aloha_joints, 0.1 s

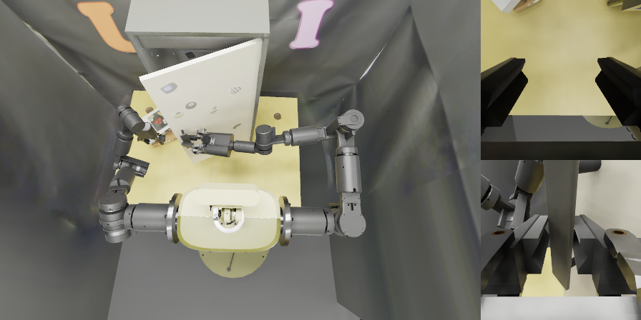R joints 7 90 -3 -98 39 21 61, 323 198 521, 18 95 -26, 98 -18 0, 20. L joints -128 -75 114 -117 -42 139 -47, 400 417 304, 3 0 -100, 0 -100 0, 61. Camera -47 -27 1421, 31 -1 -95, 2 -100 1
[-2.228, -1.302, 1.995, -2.050, -0.731, 2.427, -0.812, 0.78, 0.127, 1.574, -0.054, -1.714, 0.678, 0.368, 1.063, 0.26]

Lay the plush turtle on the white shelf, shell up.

[-2.228, -1.302, 1.995, -2.050, -0.731, 2.427, -0.812, 0.80, 0.103, 1.599, -0.027, -1.698, 0.649, 0.431, 1.077, 0.21]
